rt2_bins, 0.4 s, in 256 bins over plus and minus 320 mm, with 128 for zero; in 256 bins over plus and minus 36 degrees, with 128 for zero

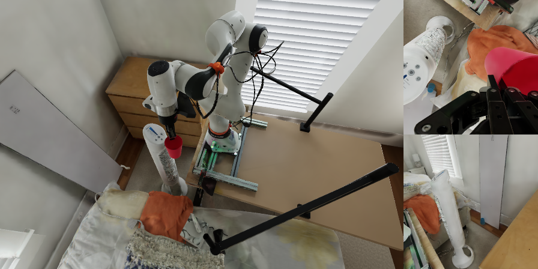R 164 261 389, -2 10 -99, -57 81 10, 4. Camera -96 664 1097, 16 -53 -83, -96 -29 0

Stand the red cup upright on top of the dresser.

0 148 119 136 128 130 125 255
